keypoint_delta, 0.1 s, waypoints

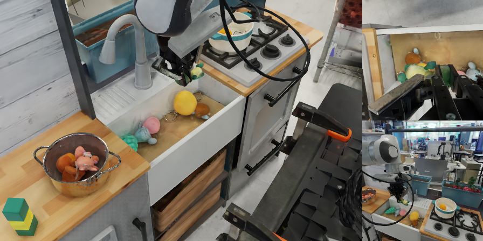R 9 564 670, 21 98 5, -72 19 -67, 13. Camera 823, 0 72 69, 100 0 0

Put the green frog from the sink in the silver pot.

R459480460491501494509497510
